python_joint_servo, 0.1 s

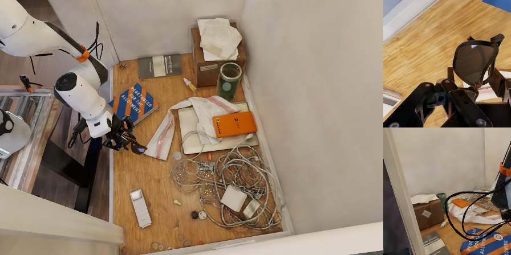R joints 26 21 -13 -149 57 192 -16, 481 -18 61, 34 -15 -93, 44 90 2, 49. Camera 731 -393 946, -1 45 -89, 100 2 0
arm.servo_j([0.460, 0.362, -0.221, -2.601, 0.990, 3.355, -0.274])
arm.gripper.move(0.049)

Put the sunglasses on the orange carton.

arm.servo_j([0.313, 0.322, -0.160, -2.479, 0.913, 3.206, -0.330])
arm.gripper.move(0.009)
